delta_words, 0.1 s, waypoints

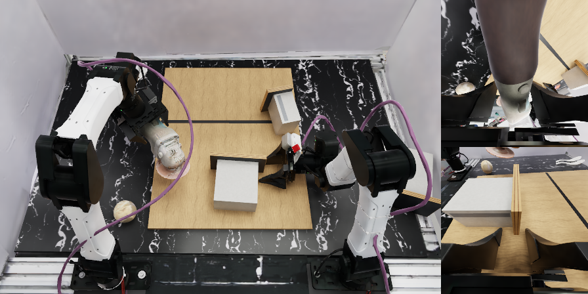R 128 927 479, -99 13 7, 7 2 100, 54. L -186 825 550, 14 97 21, 77 -24 59, 75. Camera 953, 0 86 51, 100 0 0

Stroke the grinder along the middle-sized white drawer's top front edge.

R left 1 up 6 away 6 tipaway 2 open 1 L right 20 up 70 away 20 tipaway 12 ccw 3 tipright 3 close 41
